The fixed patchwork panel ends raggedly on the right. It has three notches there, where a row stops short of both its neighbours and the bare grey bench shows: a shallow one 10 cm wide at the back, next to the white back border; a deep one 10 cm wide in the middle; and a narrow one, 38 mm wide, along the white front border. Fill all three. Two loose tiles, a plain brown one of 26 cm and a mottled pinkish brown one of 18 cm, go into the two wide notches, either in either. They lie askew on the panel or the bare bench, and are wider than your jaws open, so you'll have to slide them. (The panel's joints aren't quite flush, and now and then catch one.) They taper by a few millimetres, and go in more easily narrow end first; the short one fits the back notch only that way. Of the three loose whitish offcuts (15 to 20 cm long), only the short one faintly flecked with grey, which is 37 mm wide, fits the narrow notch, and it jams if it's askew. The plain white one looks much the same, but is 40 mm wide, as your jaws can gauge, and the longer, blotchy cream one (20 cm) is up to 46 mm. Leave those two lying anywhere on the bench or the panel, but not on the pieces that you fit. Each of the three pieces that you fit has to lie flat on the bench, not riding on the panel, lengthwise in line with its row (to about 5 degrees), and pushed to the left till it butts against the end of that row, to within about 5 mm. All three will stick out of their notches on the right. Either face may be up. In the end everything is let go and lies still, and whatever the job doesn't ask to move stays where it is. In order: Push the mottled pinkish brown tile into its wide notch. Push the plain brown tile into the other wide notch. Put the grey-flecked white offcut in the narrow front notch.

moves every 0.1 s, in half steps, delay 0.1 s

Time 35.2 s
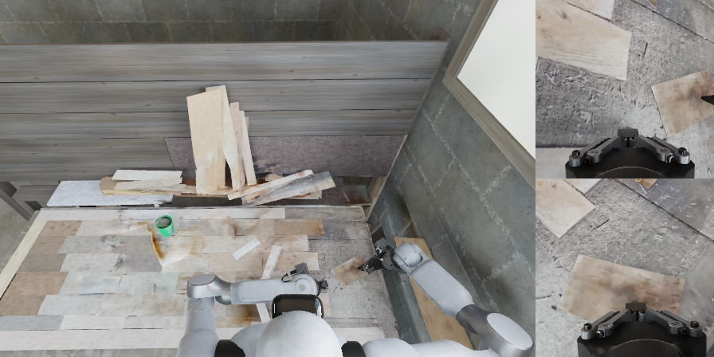C548 R600807387464590523571511569000e647706289 L559806367542584536587452512000e439753339

R507500509467496518500
R512502507467498516500
R512500507467498516500
R510500507467496516500
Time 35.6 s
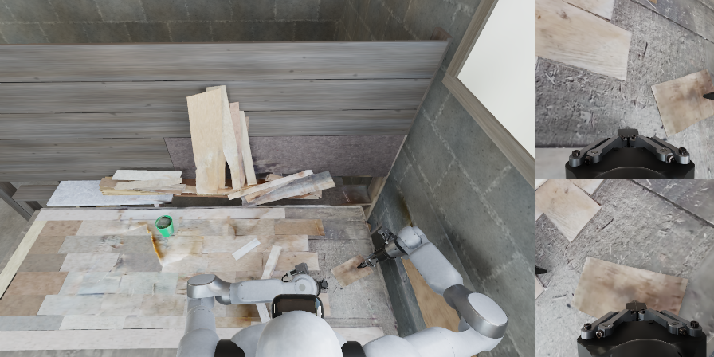C548 R600806387451587499565537566000e643710304 L559806367542584536587452512000e439753339

R510502507479498509500
R510504507494502502500
R506502500
hold
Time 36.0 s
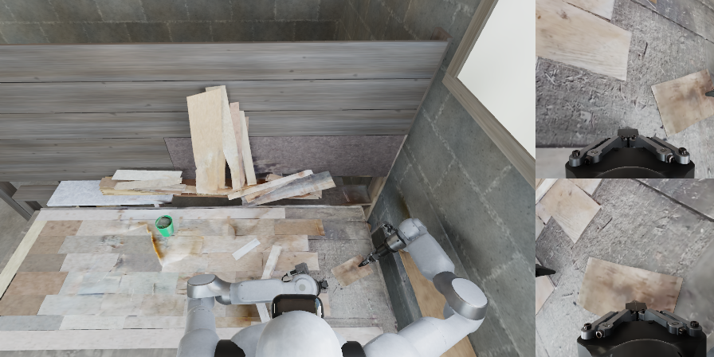C548 R601806388446584488562548562000e639712314 L559806367542584536587452512000e439753339

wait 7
R512500505493504489500 L514498507498500496500
R523500512485508479500 L529498514498502494500
R527494520484508475500 L537498519499502492500
R539496519482506471500 L537498519499502492500
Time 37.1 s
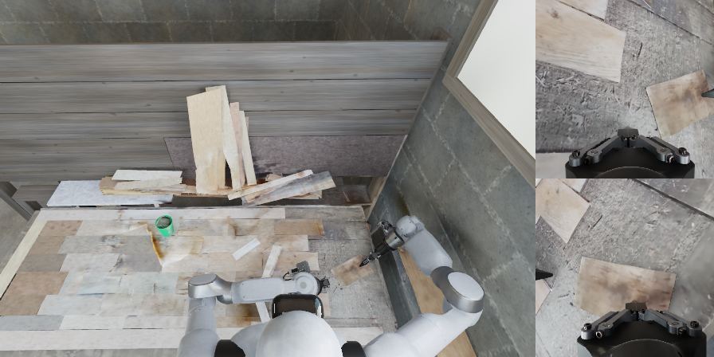C548 R603806390452587485568547556000e636707319 L563806369544583535585449511000e440753339

R549498513484506473500e445420576 L535498518499502492500e517494509
R547498513489504477500 L535500516499502492500e517494509
R532502506495502488500 L521500513
R520500507495502492500 L517500509
